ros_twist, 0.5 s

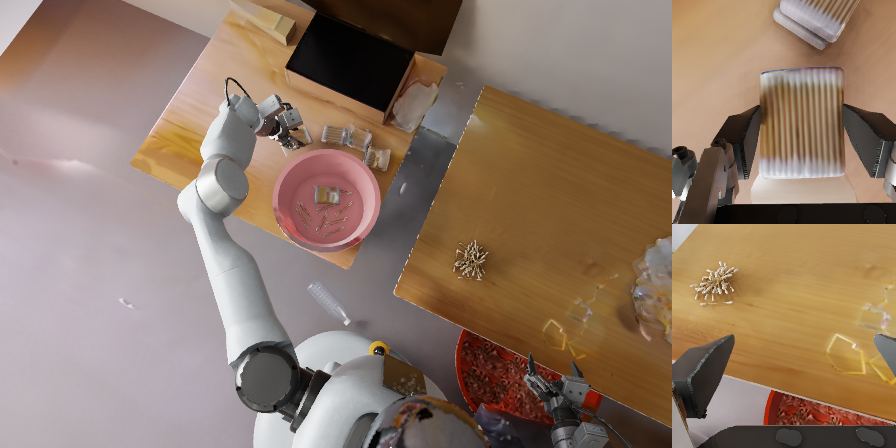R 291 -338 196, 77 21 -60, 27 -96 0, 98. L 601 510 42, 37 -33 -87, -65 -76 1, 58. Camera 109 138 1314, 22 11 -97, 44 -90 -1

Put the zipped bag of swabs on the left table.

right_twist: {linear: {x: 0.000, y: 0.000, z: 0.000}, angular: {x: 0.00, y: 0.00, z: 0.00}}
right_gripper: {position: 0.098}
left_twist: {linear: {x: 0.001, y: 0.002, z: -0.030}, angular: {x: 0.00, y: 0.00, z: 0.00}}
left_gripper: {position: 0.036}
